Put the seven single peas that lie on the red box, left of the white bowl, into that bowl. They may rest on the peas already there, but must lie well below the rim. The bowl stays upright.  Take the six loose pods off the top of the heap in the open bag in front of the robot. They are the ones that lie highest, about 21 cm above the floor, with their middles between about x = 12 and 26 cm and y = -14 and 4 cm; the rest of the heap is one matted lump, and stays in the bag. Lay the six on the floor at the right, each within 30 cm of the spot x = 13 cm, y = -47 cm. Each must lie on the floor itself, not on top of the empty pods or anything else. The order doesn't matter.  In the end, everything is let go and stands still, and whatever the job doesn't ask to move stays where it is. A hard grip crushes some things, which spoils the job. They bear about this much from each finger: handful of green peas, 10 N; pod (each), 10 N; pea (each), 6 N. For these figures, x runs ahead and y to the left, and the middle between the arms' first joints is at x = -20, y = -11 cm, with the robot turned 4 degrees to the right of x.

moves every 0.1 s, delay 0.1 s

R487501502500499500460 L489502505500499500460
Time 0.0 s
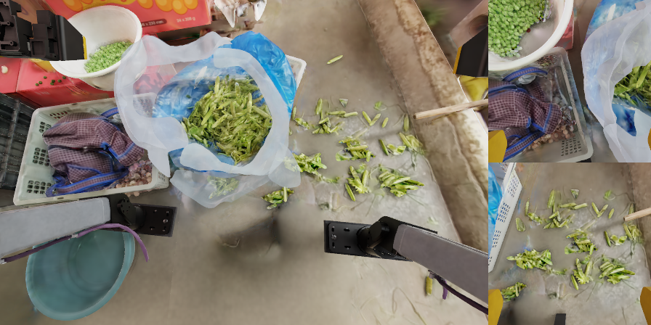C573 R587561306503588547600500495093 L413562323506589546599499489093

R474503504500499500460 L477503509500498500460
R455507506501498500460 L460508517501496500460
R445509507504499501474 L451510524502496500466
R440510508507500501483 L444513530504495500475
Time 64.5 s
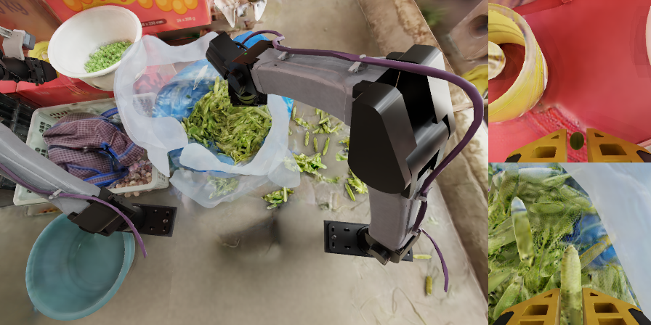C573 R497626341502589545600499497011 L340619367513575565598500481009

R501502499 L500503499
R501502499 L500503500
R501502499 L500503500
R500502499 L500503500
R501502499 L500502500
R501502499 L500502500
R501502499 L500502500
R500502499 L500502500
R507492502 L498496499
R515482504 L497489498500499500500
R532474508 L495478497499498500500
R549469513 L494469497
R566475517 L495458497497497500500
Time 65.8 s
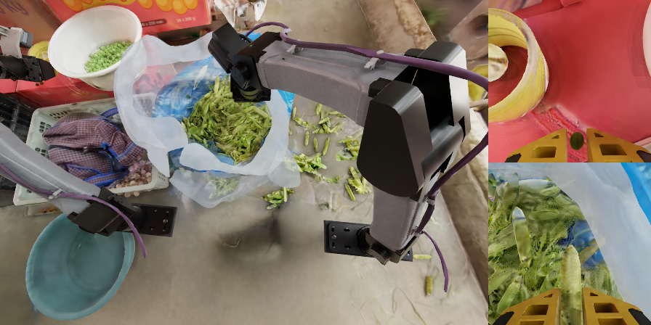C573 R502618343502588547600501495011 L339615367513575565598500481009

R574486516497497498500 L497454496496496500500
R574500514496495498500 L506454496493495499500
R570507513496493499500 L513460494490493498500
R564515517497492501500 L526470496487491496500
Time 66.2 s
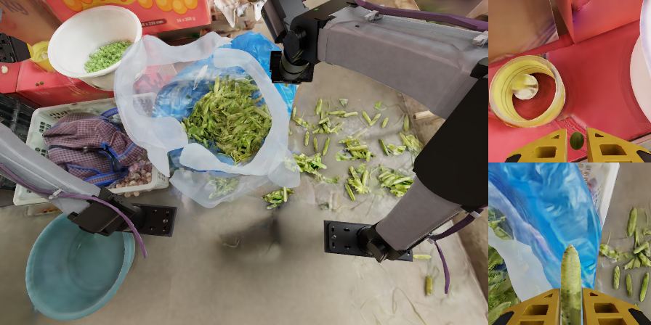C573 R527613348506589546600498490011 L338599369510574567598504482009

R560518522500491502500 L537479499486490496500
R555527527502491503500 L544489501486489496500
R551534531503491503500 L545490502487488498500
R544542536504491503500 L543492502488487500500
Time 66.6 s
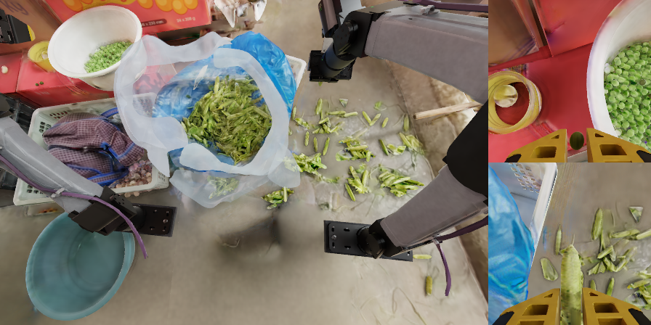C573 R551618352507591542599497490011 L350591372510579560599500484009

R540553541503491503500 L541501501488485500500
R536569543500490502500 L538516500487485500500
R533576543499491502500 L535527501487484500500
R530570549502491503500 L528533503490485502500
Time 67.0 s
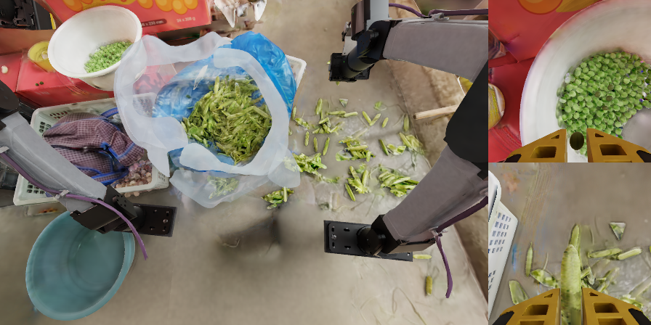C573 R567631360507591542600497491010 L368590374509584553599497489009

R528561556506492503500 L522534506493485504500
R526560557507492503500 L514531507496486505500
R524566554506493503500 L508528509499487506500
R519571544504493503500 L503525509500488506500
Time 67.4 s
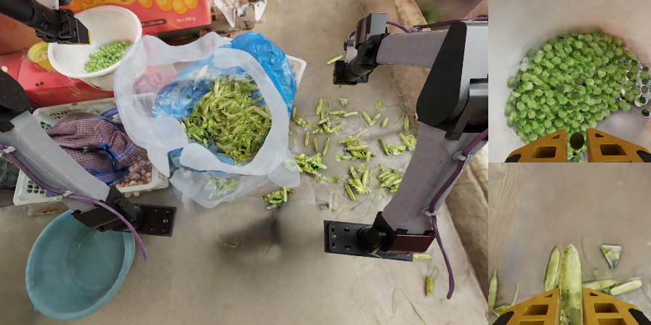C573 R580651376506590543600497493010 L381604374507591542600494496009

R515574535502494503500 L500523508501489506500
R509569525502494503500 L497520509502490506500
R506563519502494503500 L496519508502491506500
R502553513503495503500 L494516507502492506500
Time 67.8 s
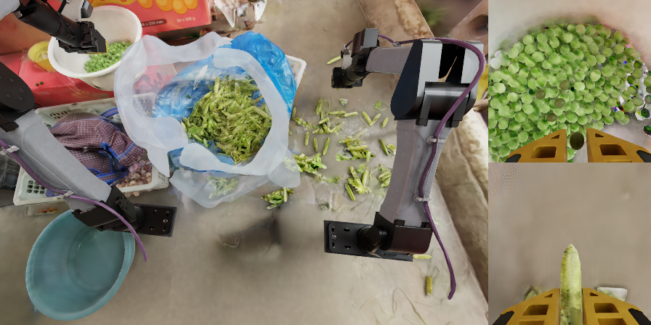C573 R585668383505590542600497494010 L385611375505591540600495500009

R500546510503495503500 L493515506502493506500
R499537507503495503500 L491512505502494505500
R499531507503496502500 L491511504502494505500
R499526505503496502500 L491507503502494505500
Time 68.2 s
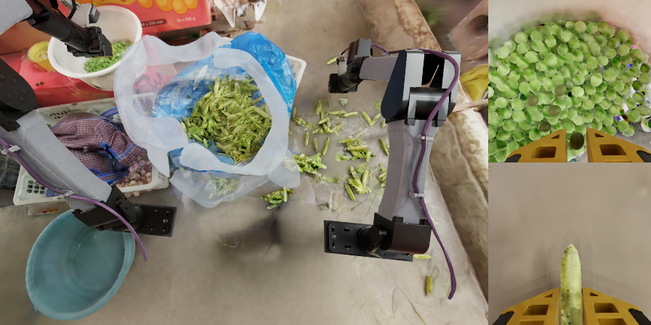C573 R585676385504590543600498495010 L386615376503591541600496502009

R499523504502496502500 L491506502501494504500
R499523503502496503500 L491504502501495504500
R499524502501496503500 L491502502501495504500
R499524501501497503500 L491502502501495504500
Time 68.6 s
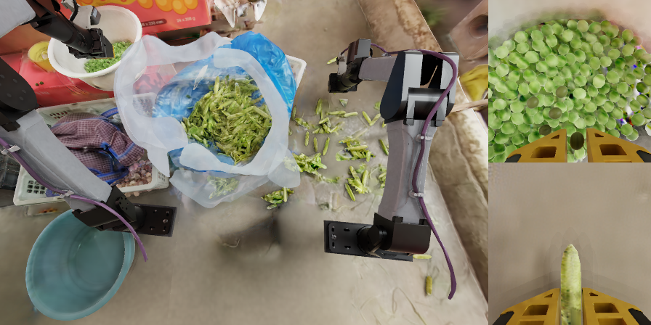C573 R585676386504590544600498496010 L385616376503591541600496502009

R499525501501497503500 L492503502501495504500
R499524498500497502500 L493503501500496504500
R499518497 L495502500500497503500
R499508499 L497500501
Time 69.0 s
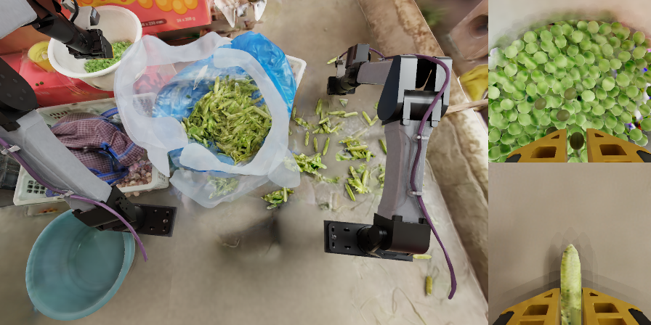C573 R585681386502590544600499497010 L384616376499591542600499505009

R499498503
R499495504
R500496502
R500497501
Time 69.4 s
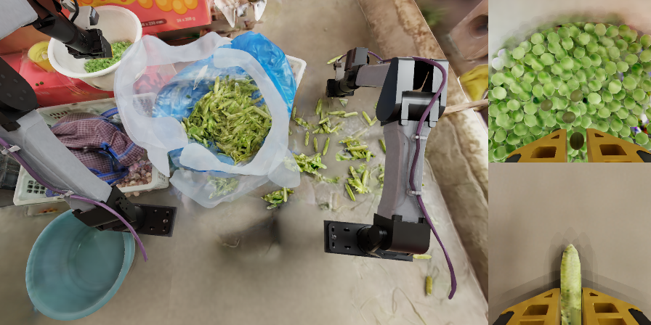C573 R585683386501590545600500499010 L383616377497591542600500507009

R500497501
R500497501
R500498501
R500498500
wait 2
R500499499499500500518 L501500499500500500523
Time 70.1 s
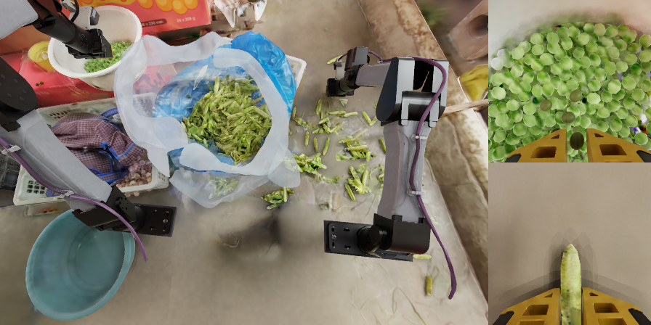C573 R585683386501589545600500499010 L383616377497591542600500507009

R500499499499500500518 L501500499500500500523
R500499499499500500511 L501500500500500500513
L500498501
L500497501
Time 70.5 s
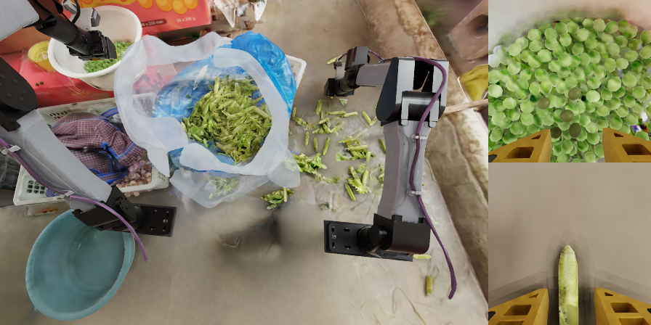C573 R585682387501589545600500499028 L383617376497591541600500507030

L499497501
R497487497 L497490501
R494474497500499500500 L494483500501499500500
R490454492501499500500 L490471499501497500500
R486433488503499500500 L486461497501496500500
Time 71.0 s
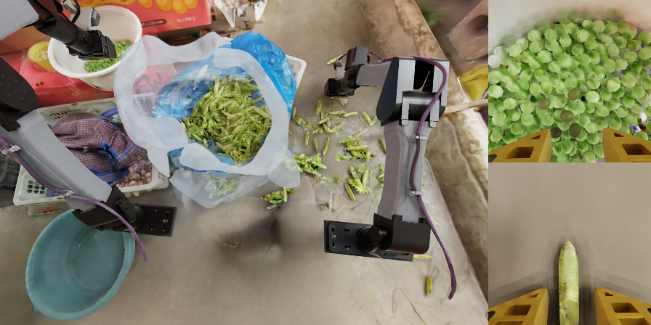C573 R585682385500590544600500499028 L383616377497591542600500507030

R480418482506498500500 L479453494501494500500
R472413480509498500500 L471451488501491500500
R463420473509497500500 L462455482500488500500
R459428471510498501500 L458460479499487499500
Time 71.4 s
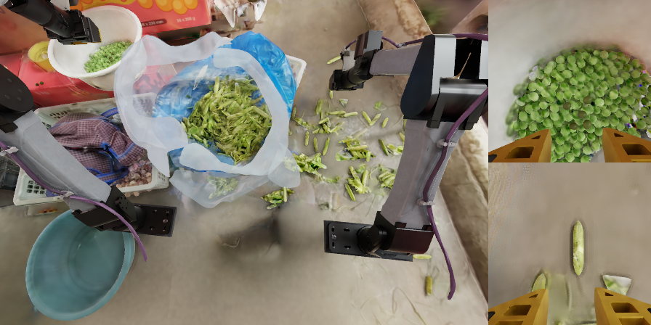C573 R581660378499589545600500501028 L378602378494588547599501511030

R458434469511499501500 L454467477498486499500
R459436468512500501500 L451474477498485499500
R458435470513500501500 L448490476497485499500
R457434472513501501500 L445504476496485498500
